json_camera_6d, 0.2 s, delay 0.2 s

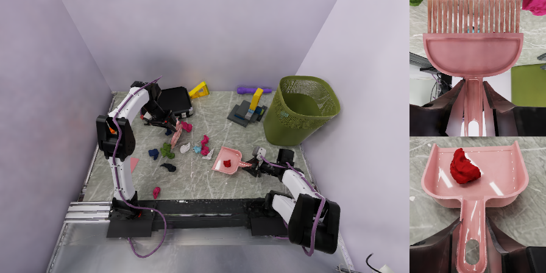R 197 143 854, -84 -16 52, 44 -77 46, 26. L -147 -42 857, 40 60 69, 37 -80 48, 22. Camera 858, 2 -52 -86
{"right": {"position": [0.197, 0.143, 0.854], "rotation": [-0.326, -0.615, -0.718, 0.436, -0.772, 0.463], "gripper": 0.026}, "left": {"position": [-0.147, -0.042, 0.857], "rotation": [-0.839, -0.058, 0.541, 0.366, -0.797, 0.481], "gripper": 0.022}}

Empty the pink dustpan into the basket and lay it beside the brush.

{"right": {"position": [0.197, 0.144, 0.854], "rotation": [-0.325, -0.616, -0.718, 0.436, -0.771, 0.464], "gripper": 0.000}, "left": {"position": [-0.108, -0.019, 0.852], "rotation": [-0.748, -0.001, 0.664, 0.405, -0.794, 0.454], "gripper": 0.000}}
